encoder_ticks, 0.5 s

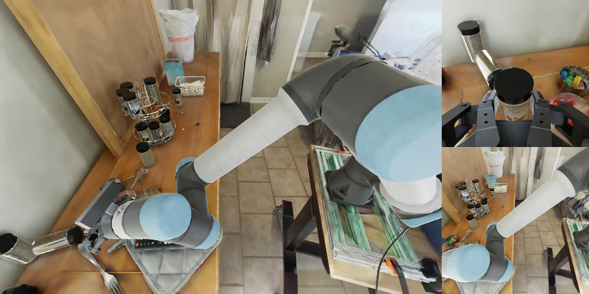R joints -157 -44 85 -184 -109 14, 758 382 66, 82 0 -57, 0 -100 0, 41. Camera 408 499 532, 16 -70 -70, -97 -23 1
263,1549,3019,-49,811,2205,41

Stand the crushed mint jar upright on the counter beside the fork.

265,1553,3018,-50,811,2205,0
